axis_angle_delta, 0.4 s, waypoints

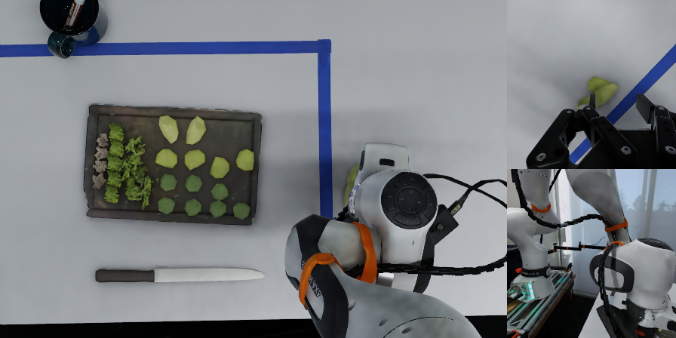R 429 -218 61, -1 0 -100, -50 87 1, 60. Camera 450 -32 1117, 7 -1 -100, -15 -99 0

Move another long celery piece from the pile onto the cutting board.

position: 0.9 -0.4 -0.2; rotation: 0.06 -0.47 0.88 1.0; gripper: 6.0
